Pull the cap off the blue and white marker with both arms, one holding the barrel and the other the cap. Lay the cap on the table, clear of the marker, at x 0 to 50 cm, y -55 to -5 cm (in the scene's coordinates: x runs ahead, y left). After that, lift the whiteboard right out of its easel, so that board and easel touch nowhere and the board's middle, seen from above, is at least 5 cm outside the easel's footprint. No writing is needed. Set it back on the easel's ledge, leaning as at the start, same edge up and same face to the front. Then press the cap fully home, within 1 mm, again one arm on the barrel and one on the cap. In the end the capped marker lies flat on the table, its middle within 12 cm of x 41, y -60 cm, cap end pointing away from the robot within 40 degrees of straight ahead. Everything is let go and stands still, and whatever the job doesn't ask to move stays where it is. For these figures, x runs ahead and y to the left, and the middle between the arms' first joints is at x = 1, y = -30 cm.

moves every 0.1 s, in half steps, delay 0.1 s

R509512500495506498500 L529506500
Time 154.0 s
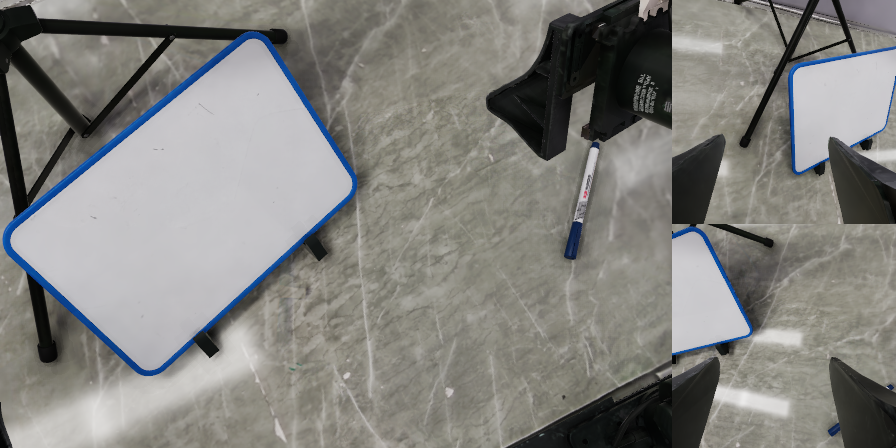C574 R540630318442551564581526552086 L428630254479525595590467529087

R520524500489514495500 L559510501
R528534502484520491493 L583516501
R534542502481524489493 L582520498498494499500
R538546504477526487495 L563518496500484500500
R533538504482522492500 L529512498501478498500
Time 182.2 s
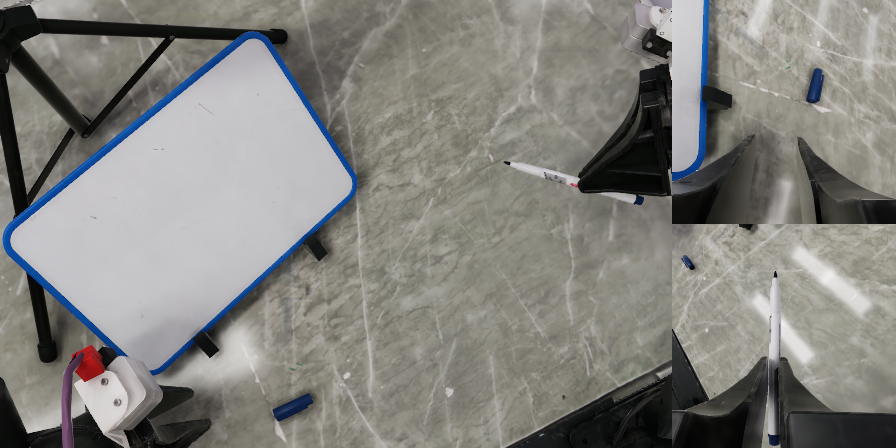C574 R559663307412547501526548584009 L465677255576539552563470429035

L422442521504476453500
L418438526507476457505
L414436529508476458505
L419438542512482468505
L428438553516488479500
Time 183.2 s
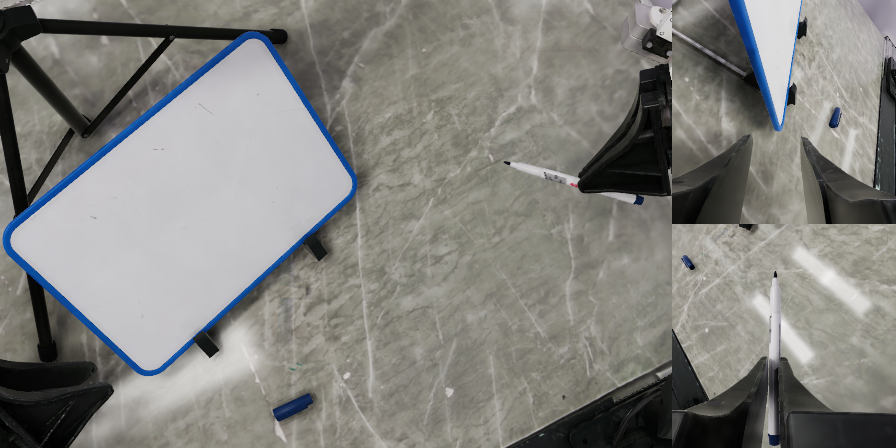C574 R559663307412547501526548584009 L443673263569520570564438454041

L465454537523502506500
L466454535523502506500
L467456533523502506500
L466456535523504506500
L467456533523504506500
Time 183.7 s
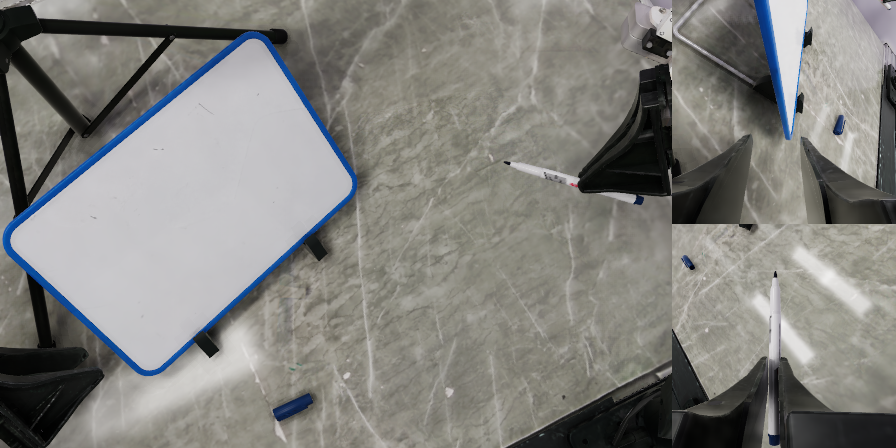C574 R559663307412547501526548584009 L441673267569519570563438454041

L470456526523504508500
L476458520521502507500
L477458516521502507500
L477458516521502507500
L477458516523504508500
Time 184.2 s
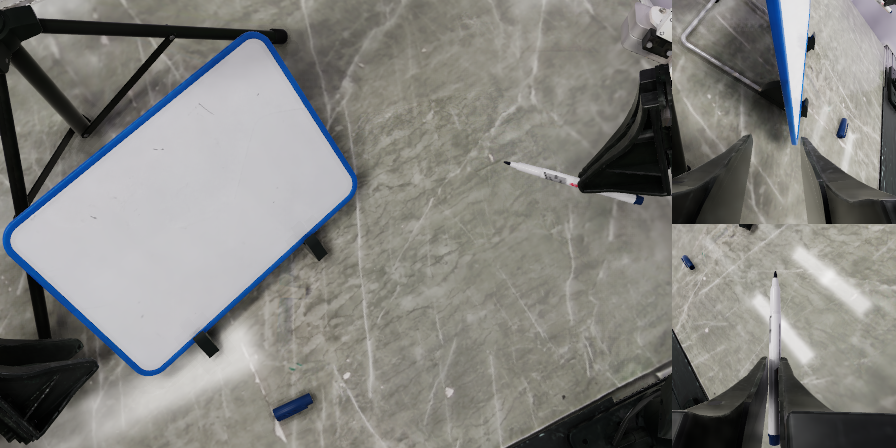C574 R559663307412547501526548584009 L439672268569518570563438454041

L480460515521504507500
L488468512516504507500
L496480505511502505500
L500488500507502503500
L500494500505500504500
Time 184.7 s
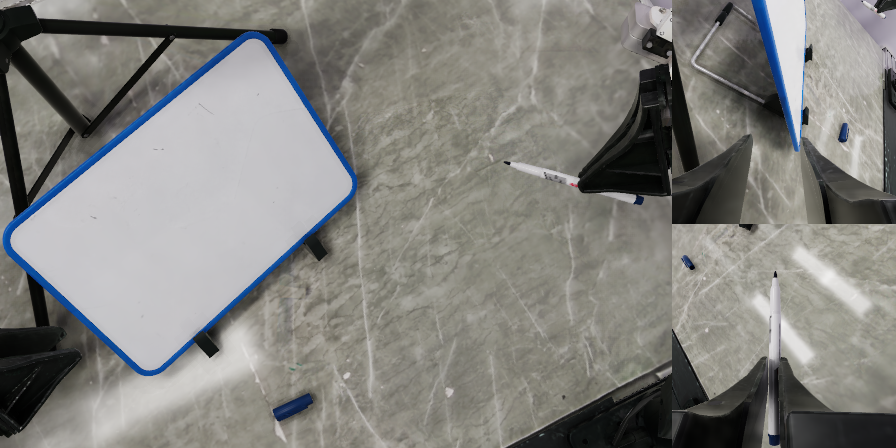C574 R559663307412547501526548584009 L437667270570514570564443448041

hold
hold
L501506498
L501506498
L501506498
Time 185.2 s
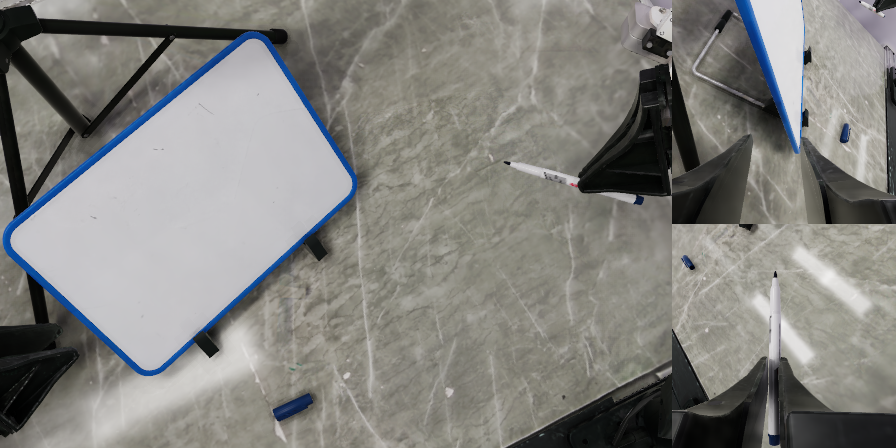C574 R559663307412547501526548584009 L437666270570514570564445447041

L501506498
L501506498
L501506498
L501506498
L501506498
L501504498
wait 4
L511498509496504494500
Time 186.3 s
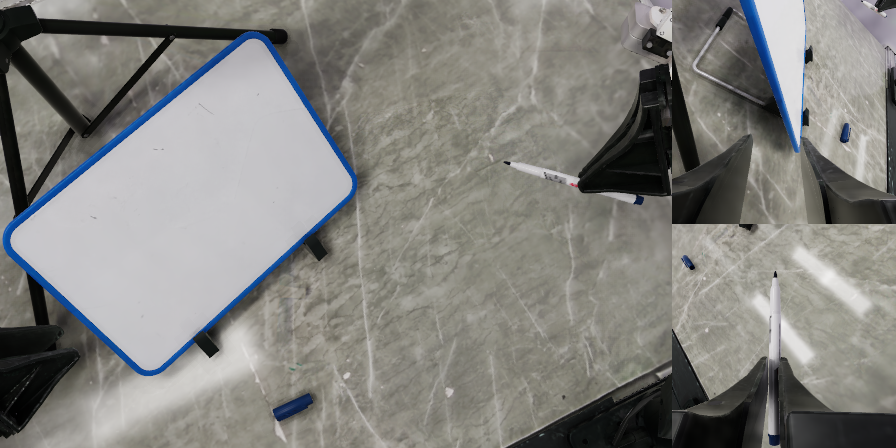C574 R559663307412547501526548584009 L437667270569514571565444448041

L522496519492508490500
L534494531486512483494
L541492541482516481494
L539490549481516478492
L538490551480516477500
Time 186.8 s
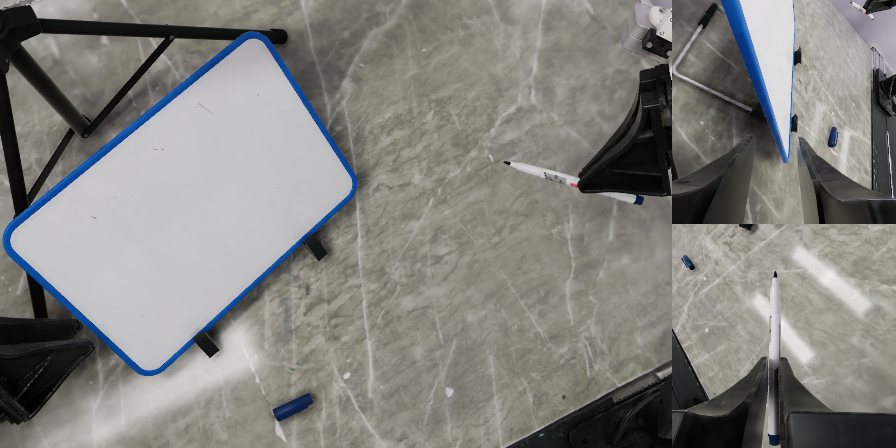C574 R559663307412547501526548584009 L442666273574514566558438448036

L537494548484510482500
L538496546489508486500
L528496539495504491493
L519494535500500496493
L506494529501498498495
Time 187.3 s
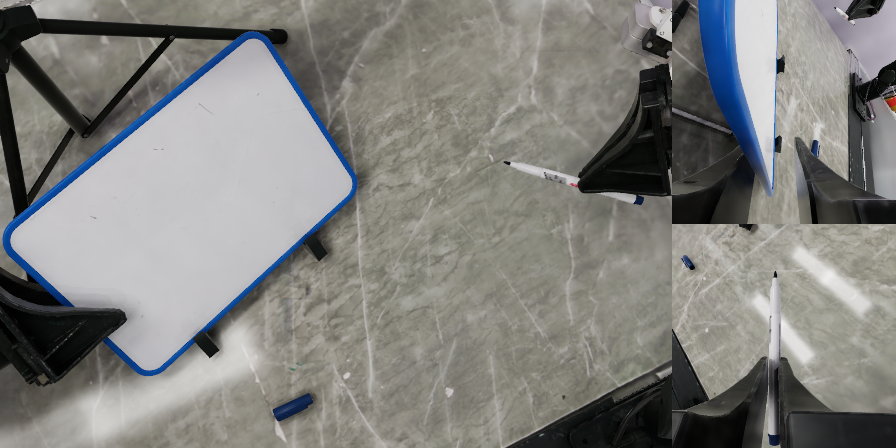C574 R559663307412547501526548584009 L449666279579513560549428451027

L500496524
L500500520501500498473
L501500518503500499473
L501502518502502501484
L502500514
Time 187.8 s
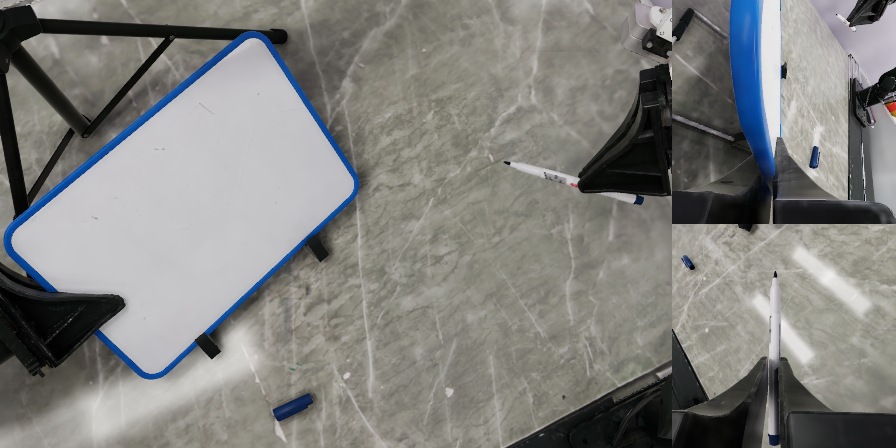C574 R559663307412547501526548584009 L449666280578513561549428452003

L500498513
L500496509
L502476501503500499497
L503456497
L508434493503500497497
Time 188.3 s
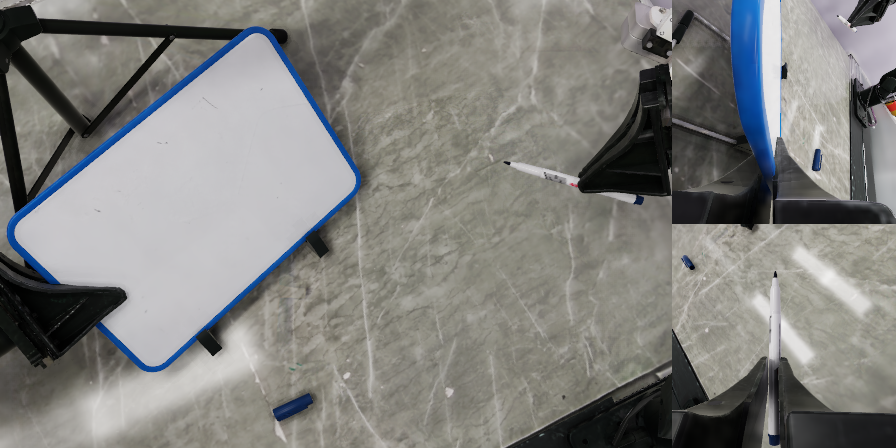C574 R559663307412547501526548584009 L449666282579513561549427452003

L511414490505502498497
L531404475510504498497
L552406458510506498498
L571432442507508499497
L580462431503508499497
